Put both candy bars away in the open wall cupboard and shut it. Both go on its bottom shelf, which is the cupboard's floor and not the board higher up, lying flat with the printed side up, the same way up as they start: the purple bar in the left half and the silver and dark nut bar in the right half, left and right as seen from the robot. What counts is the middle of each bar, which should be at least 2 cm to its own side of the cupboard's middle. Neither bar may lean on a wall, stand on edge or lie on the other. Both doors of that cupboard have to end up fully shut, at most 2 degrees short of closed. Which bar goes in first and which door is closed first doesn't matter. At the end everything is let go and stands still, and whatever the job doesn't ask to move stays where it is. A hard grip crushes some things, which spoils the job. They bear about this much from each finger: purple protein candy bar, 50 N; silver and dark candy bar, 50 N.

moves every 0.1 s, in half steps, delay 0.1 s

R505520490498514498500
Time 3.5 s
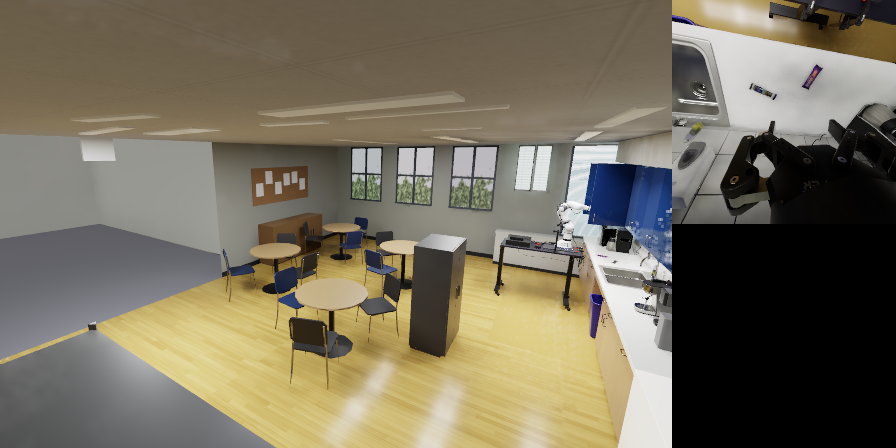C512 R999775999527596491540497591087e999705999

R508540479498526498500
R513560469496538496500
R511572463496544496500
R511578463494548496500
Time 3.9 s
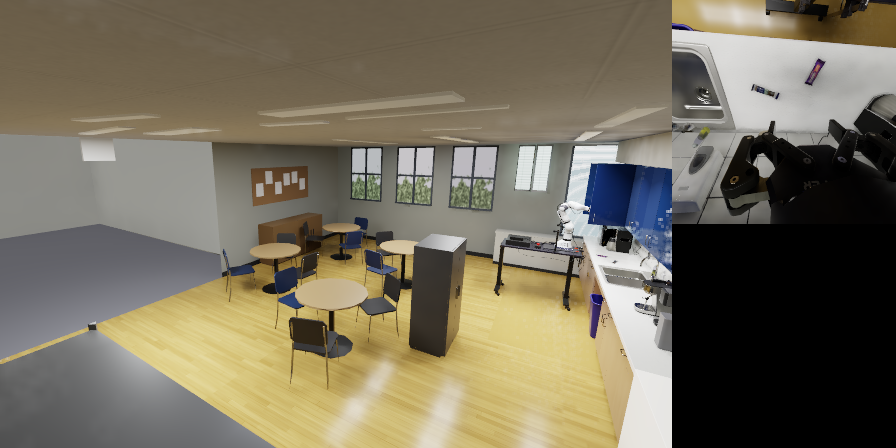C512 R999780999528595487550496586087e999704999

R511576463492550495500
R511574463492550497500
R509574461490550497500
R507572460490550497500
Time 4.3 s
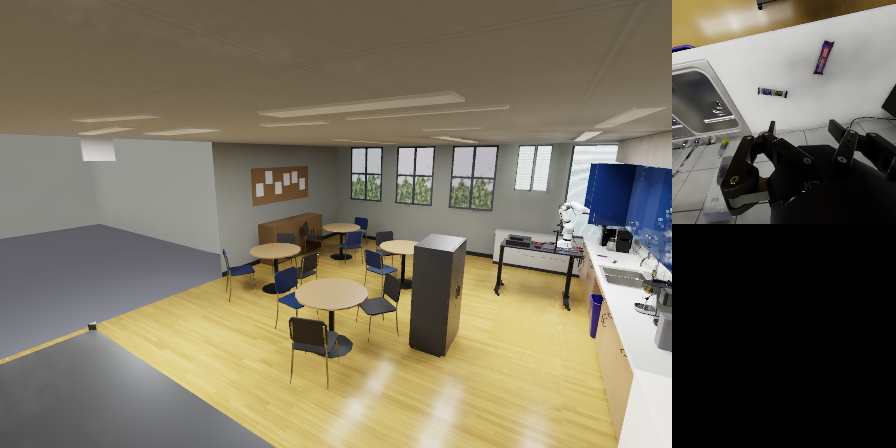C512 R999791999527594479569496572087e999702999

R508574458490550497500
R507574460490550497500
R509574459488548497500
R509574459488548497500
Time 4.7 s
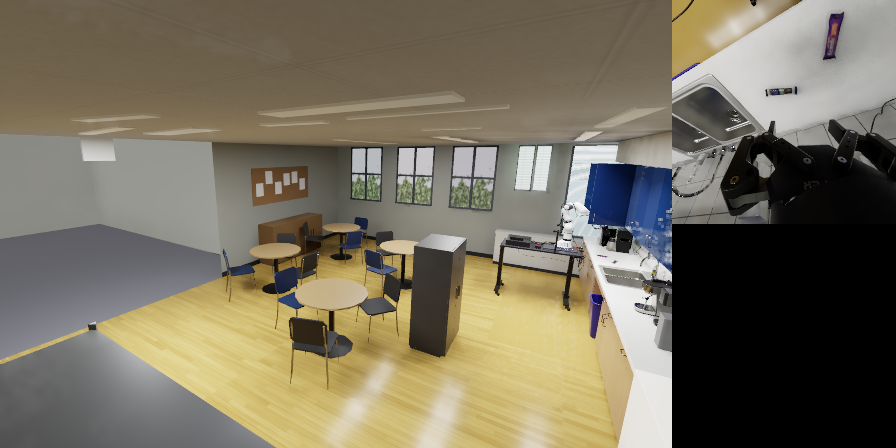C512 R999800999523592470583497555087e999700999

R509574459488548497500
R511574459488550497500
R511574459490550497500
R516572457490550497500
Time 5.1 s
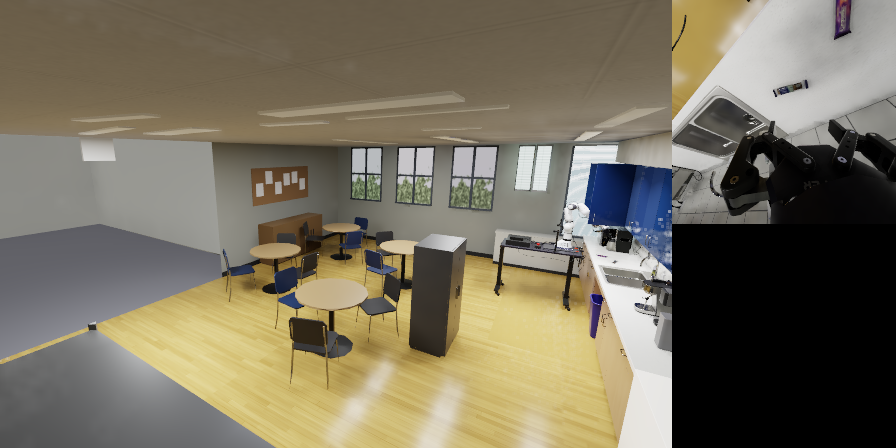C512 R999812999514590458595499531087e999700999

R518568451488550497500
R522568448488550497500
R523568446488550497500
R521570444488552499500
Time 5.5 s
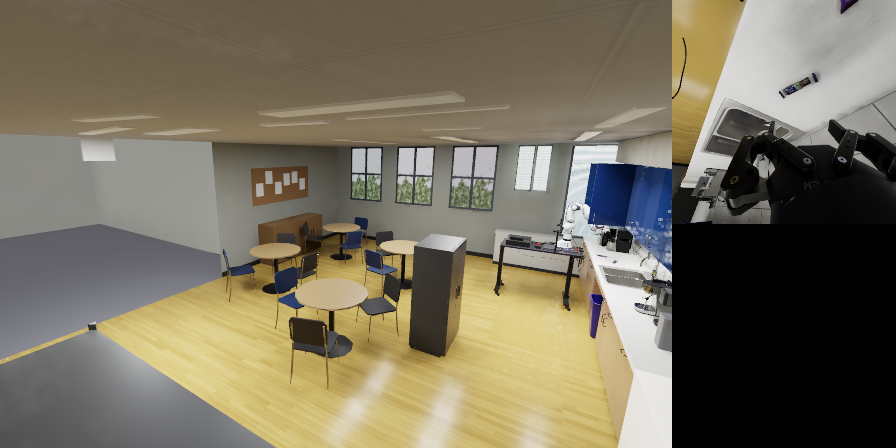C512 R999823999504587452600499507087e999702999

R519568441488552501500
R521568444488552503500
R523568446488552505500
R524568448488550505500
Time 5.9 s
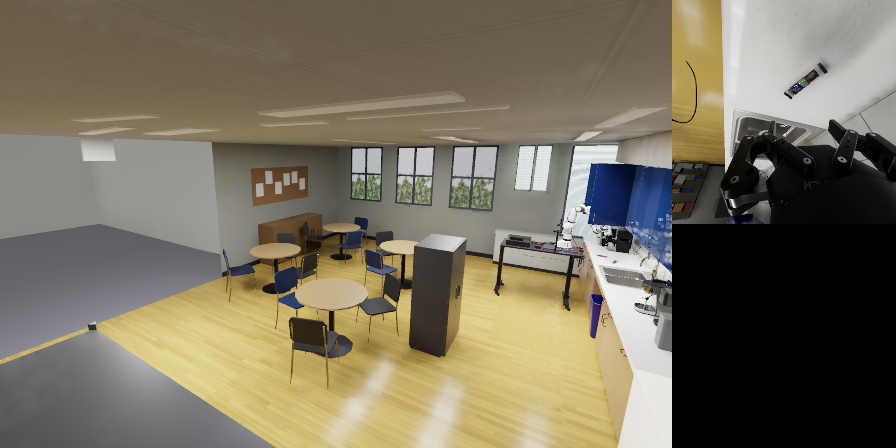C512 R999832999493586449599499485087e999705999

R526570448485550507500
R525570446487550507500
R523572446487550507500
R523572446487552507500
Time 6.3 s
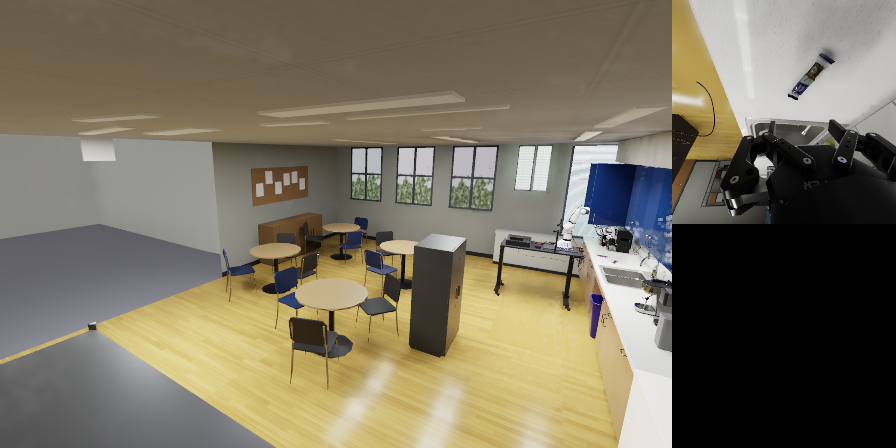C512 R999843999476582449591500458087e999713999

R520574450489552507500
R517554461494540505500
R515550465496536506500
R511542469496534506500
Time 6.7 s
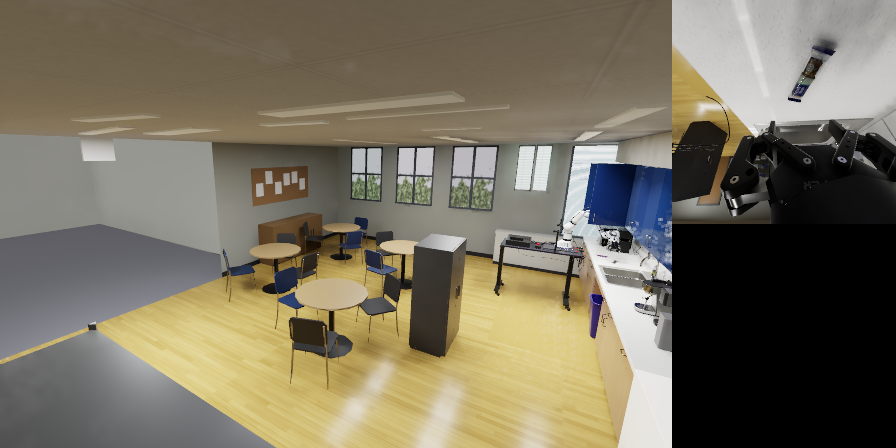C512 R999853999463580452579500439087e999723999

R508538471496534506500
R510530477498526504500
R510528481498524504500
R507524485498522504500
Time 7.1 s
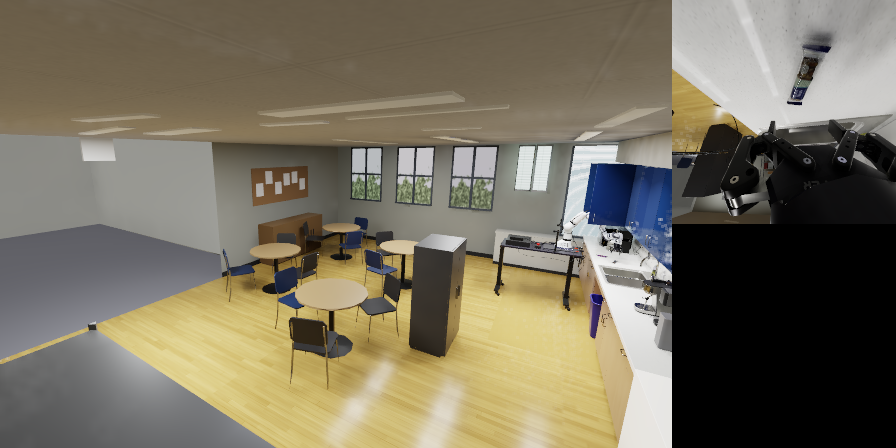C512 R999859999456578456571500429087e999730999

R505520486498520504500
R505520488498518504500
R505518490500518504500
R503518490500518504500
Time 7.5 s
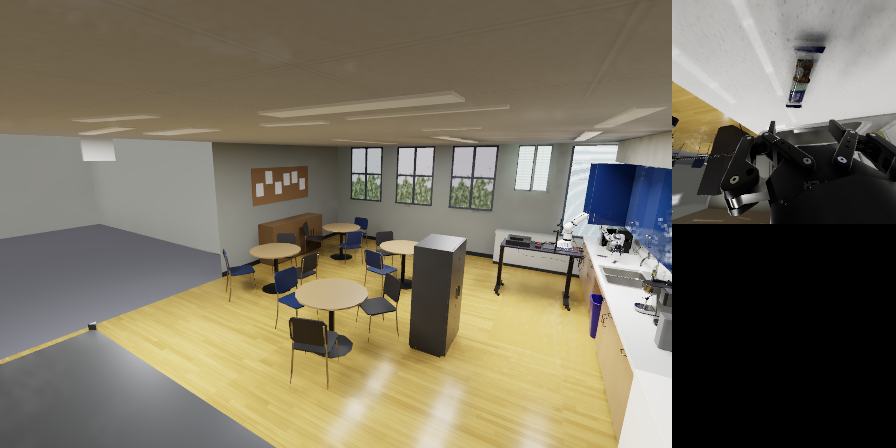C512 R999862999453578458565499424087e999734999

R503514492500516504500
R502510494500512504500
R502506498500510504500
R500502500500508504500
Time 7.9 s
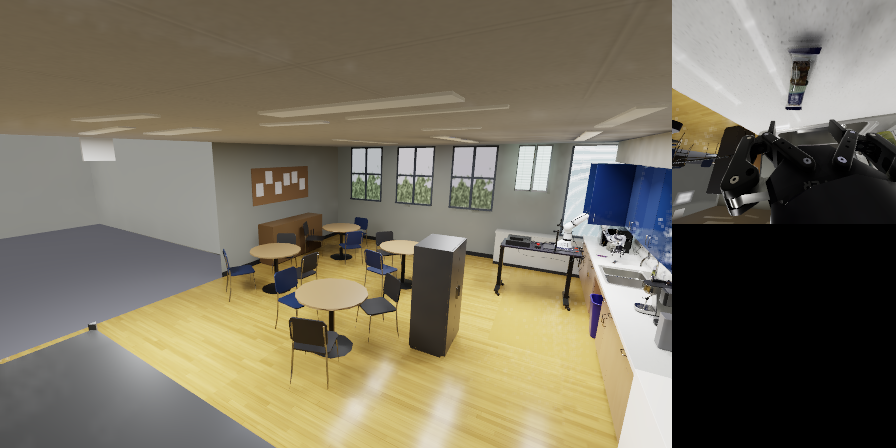C512 R999864999450577460562499422087e999737999

R500498502500508504500
R498498504500506502500
R498498504500506502500
R498498504
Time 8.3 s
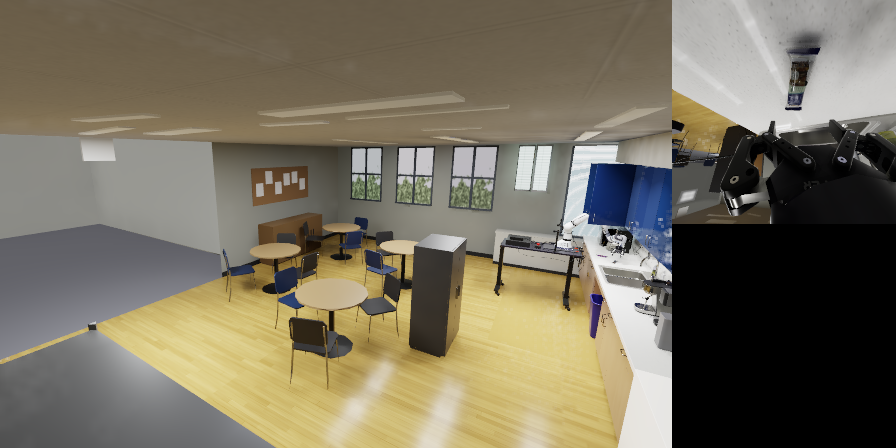C512 R999864999449577461561500421087e999738999

hold
hold
hold
hold
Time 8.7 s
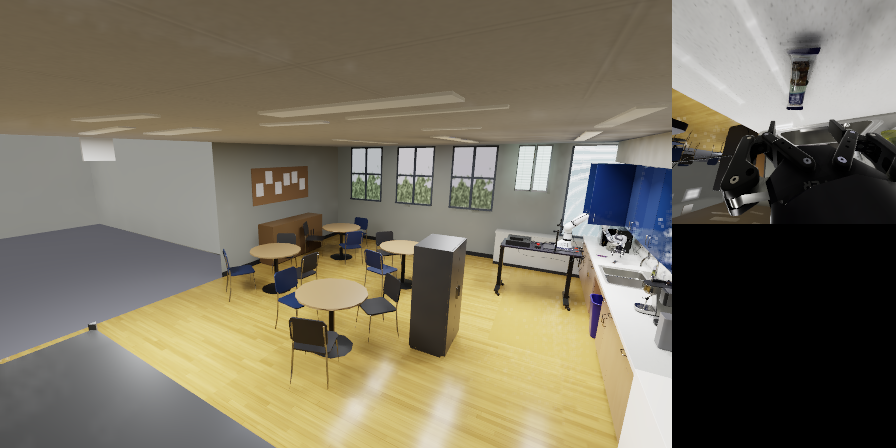C512 R999864999448576462559500419087e999739999

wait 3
R500522498
R498542498
R496564496
R499576492500496500500
R503560490
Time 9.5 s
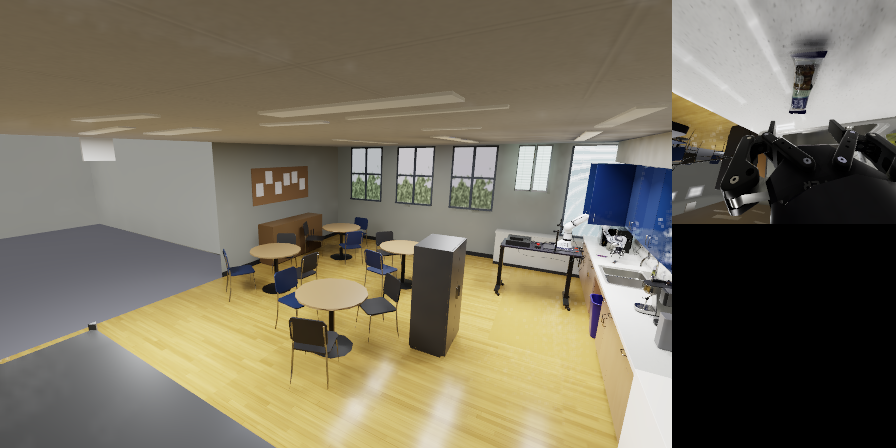C512 R999869999447576463558501419087e999741999

R507554487498494496500
R509544485496494496500
R509540485496494496500
R507536485496494498500
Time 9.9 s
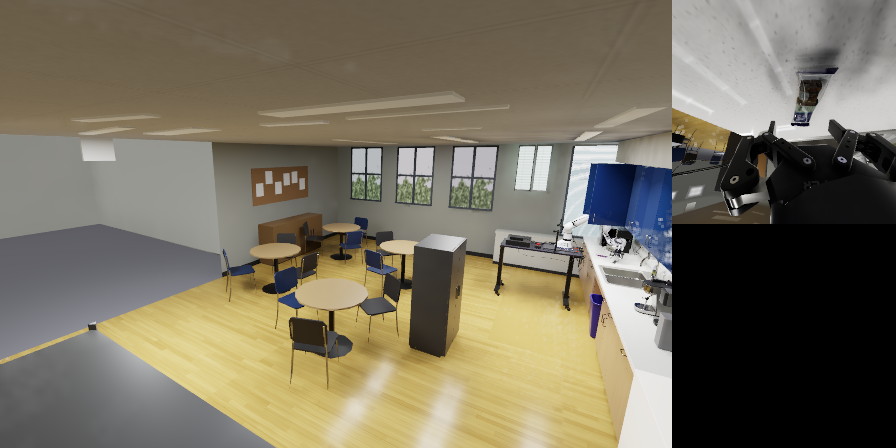C512 R999876999446576464558502419087e999746999

R507532487496494498500
R507528487496494498500
R509526487496494496500
R509524487496492496500
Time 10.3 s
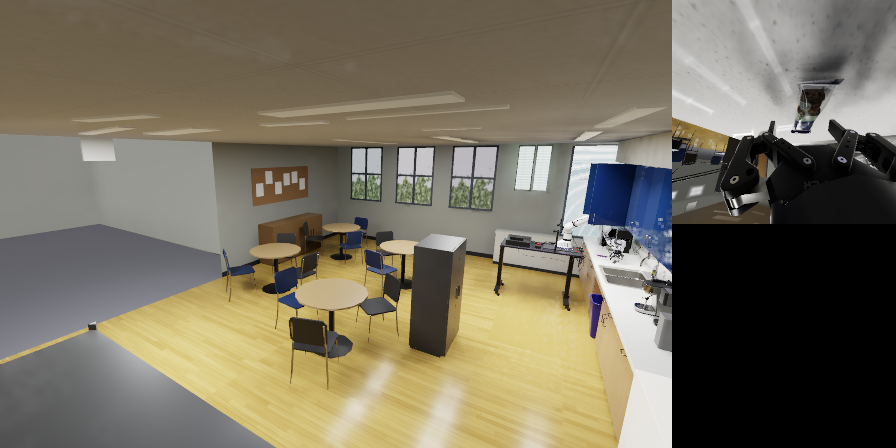C512 R999881999446576464558502418087e999750999

R507524487496492496500
R507520487496492498500
R507514487496494498500
R509508487496494498500
